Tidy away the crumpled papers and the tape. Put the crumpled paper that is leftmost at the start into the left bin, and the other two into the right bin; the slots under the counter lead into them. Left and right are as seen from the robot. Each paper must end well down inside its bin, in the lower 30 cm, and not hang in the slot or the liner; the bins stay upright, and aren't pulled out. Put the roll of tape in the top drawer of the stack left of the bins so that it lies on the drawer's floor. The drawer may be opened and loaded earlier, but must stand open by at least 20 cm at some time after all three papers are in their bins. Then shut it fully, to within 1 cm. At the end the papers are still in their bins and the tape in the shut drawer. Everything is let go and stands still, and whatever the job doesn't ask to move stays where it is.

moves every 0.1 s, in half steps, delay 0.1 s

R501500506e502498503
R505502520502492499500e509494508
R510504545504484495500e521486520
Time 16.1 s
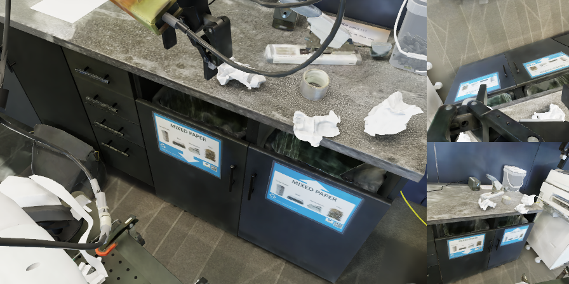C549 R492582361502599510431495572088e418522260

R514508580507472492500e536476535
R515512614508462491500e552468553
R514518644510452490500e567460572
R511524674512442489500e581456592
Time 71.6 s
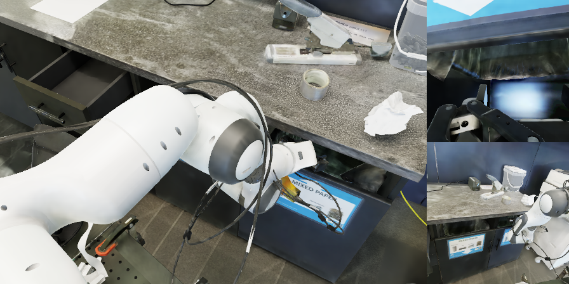C549 R576712424562554557431502573088e496602349

R423448427487498521500
R423442420486500524500
R435446436490500519500
R443430417488504523500
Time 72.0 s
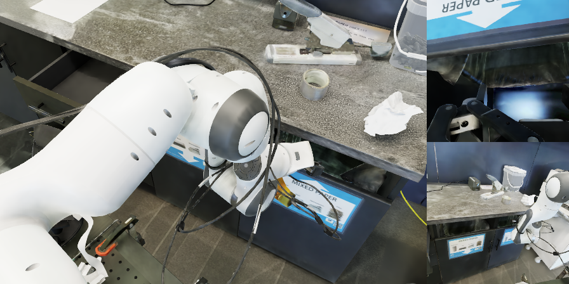C549 R570707414559562552432503574088e497587349

R449416400486508527500
R461388398485510530500
R470362404485510530500
R478340427487508529500
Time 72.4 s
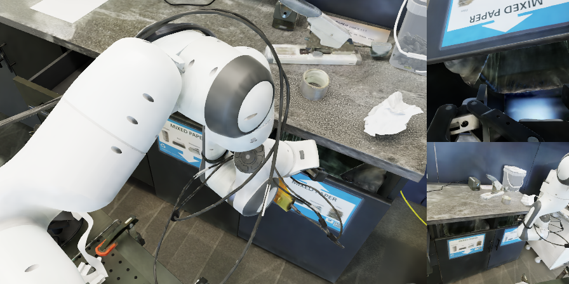C549 R570696401557570544437503578088e495568344

R480330445489508525500
R481326460491506524500
R482330469490504522500
R494334478491504521500
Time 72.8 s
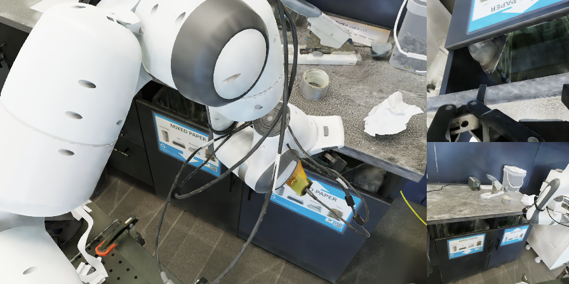C549 R574672395552578536441502581088e489545333

R506338483490504519500
R528350496490502519500
R546360508488502519500
R563388526490498515500
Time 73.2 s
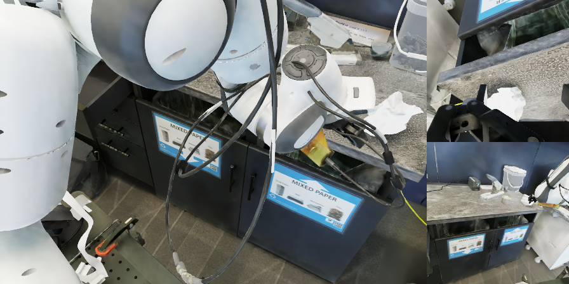C549 R579650393545584530444500583088e481531323

R571414540491496512500
R574438547492494509500
R558464540492494507500
R566476545494494506500
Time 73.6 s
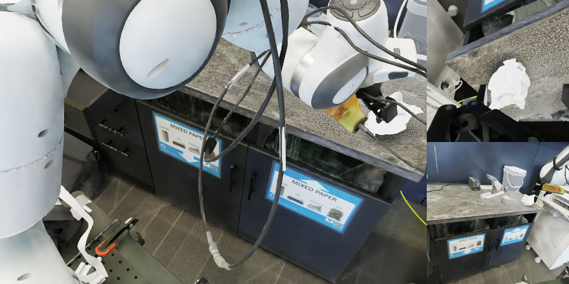C549 R588637397539588526445499584088e481530319

R574482552492494507500
R581482557492494507500
R574484552494494506500
R570486549496494505500
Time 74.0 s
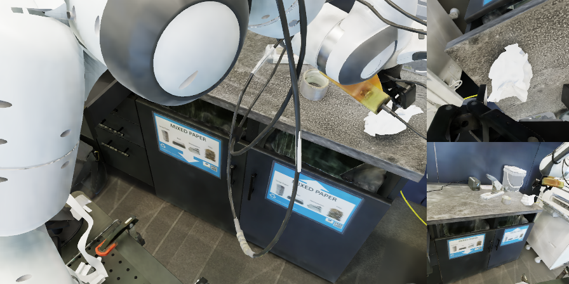C549 R596634402535591523445500583088e486534322

R565488544498494504500
R560488539498494504500
R553488536499494503500
R546490531
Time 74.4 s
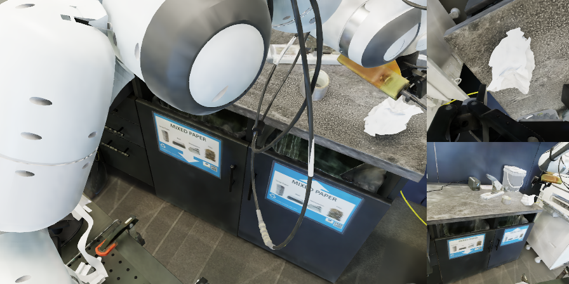C549 R603632406533592522444500583088e490539325

R539492528499496503500
R535492524
R532492523
R531492521
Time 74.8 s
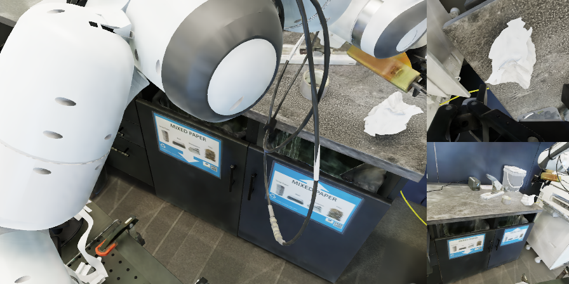C549 R607631408531593521444500583088e493543327

R530492520499496503500
R525494515
R521494513
R518496511
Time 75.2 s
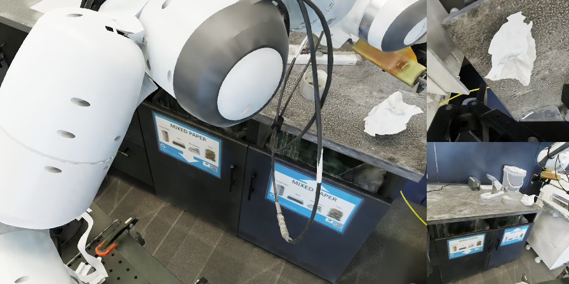C549 R609631410530593520444500583088e495546328

R514498508
R512498505
R510498506
R509496504
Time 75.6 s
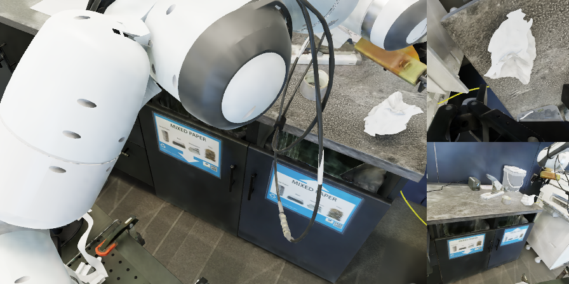C549 R610631410530593521443500582088e496547328

R506498503
R504500502
R500500500
hold
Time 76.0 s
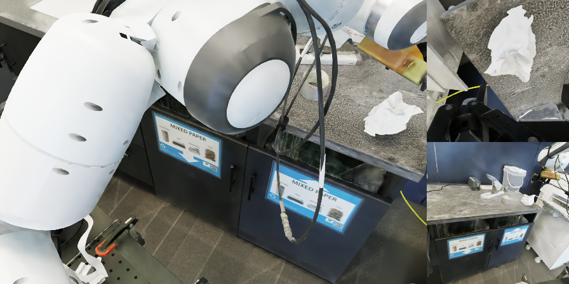C549 R611630411530593522442500582088e497548328

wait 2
R508526507496494498500
R518554515495488496500
R525568520495484496500
R534582527494482494500
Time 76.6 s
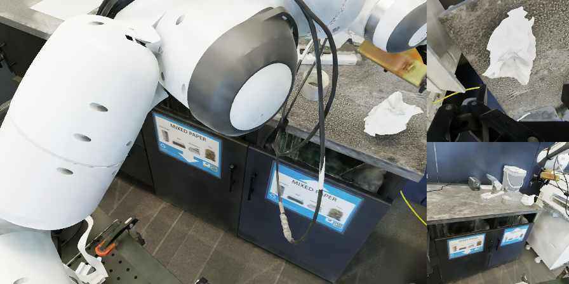C549 R611635412528594521439501579088e498551329

R542584529493482492500
R543576531495482491500
R543578531495484491500
R542580529495486491500
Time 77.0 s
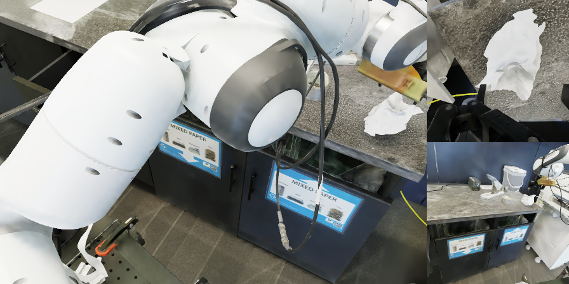C549 R614648415527594521432504573088e503562332

R538568522498490492500
R533574518499494494500
R530578515499496494500
R524562514499498494500
